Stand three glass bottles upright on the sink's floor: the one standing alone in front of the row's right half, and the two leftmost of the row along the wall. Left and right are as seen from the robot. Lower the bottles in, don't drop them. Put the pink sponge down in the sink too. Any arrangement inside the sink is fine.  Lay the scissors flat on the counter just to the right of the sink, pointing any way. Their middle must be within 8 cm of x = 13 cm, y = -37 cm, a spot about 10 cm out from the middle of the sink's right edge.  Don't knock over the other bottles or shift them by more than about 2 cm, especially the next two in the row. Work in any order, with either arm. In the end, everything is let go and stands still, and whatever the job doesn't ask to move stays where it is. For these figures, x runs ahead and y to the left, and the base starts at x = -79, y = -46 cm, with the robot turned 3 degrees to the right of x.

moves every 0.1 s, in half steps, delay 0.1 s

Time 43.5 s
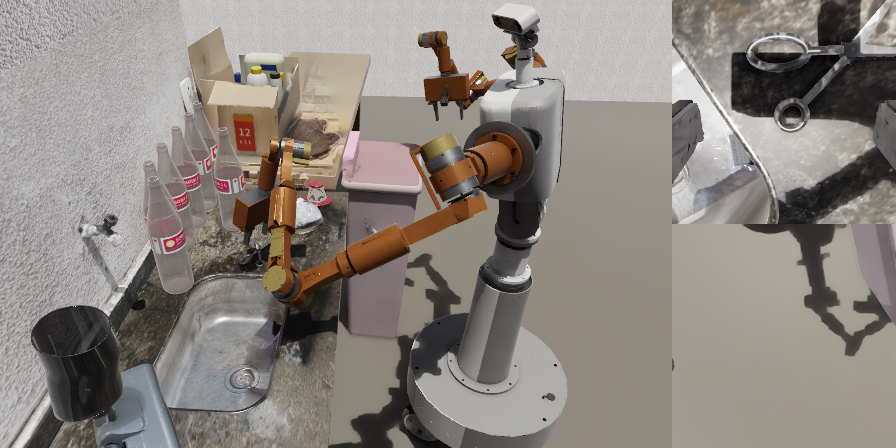C534 R605676686519597485414523545084e630671730 L443691522475597508558508581060e471666447 E535538

L467384570508502501500
L465384570508502503500
L465384570506502503500
L465386568506502501500
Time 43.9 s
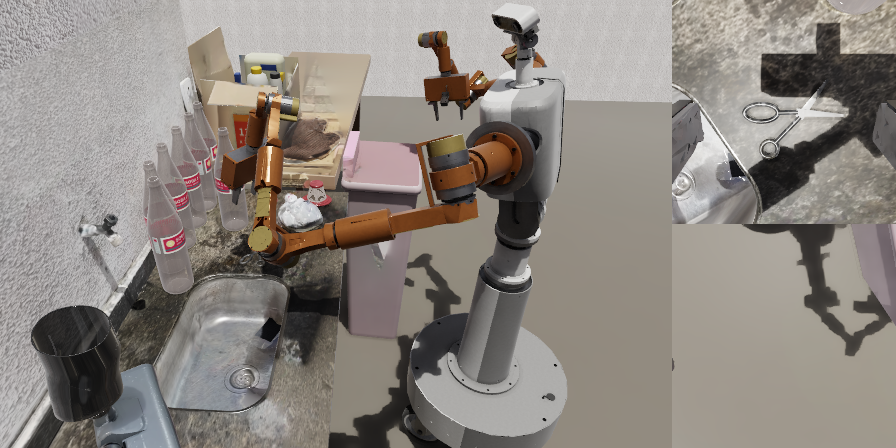C534 R605676686519597485414523545084e630671730 L436667536474596513558505581060e462652464 E535538

L467386570506502501500
L467386570506500503500
L465386572508502503500
L467392569508502503500
